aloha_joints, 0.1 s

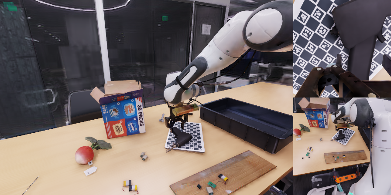R joints -3 43 1 -95 -8 135 13, 667 -35 42, -7 -8 -99, 18 98 -9, 71. Camera 106 480 506, 83 -46 -32, -49 -87 -2
[-0.045, 0.748, 0.016, -1.652, -0.132, 2.354, 0.225, 0.81]

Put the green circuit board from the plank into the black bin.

[-0.012, 0.596, -0.008, -1.819, -0.103, 2.372, 0.363, 0.81]
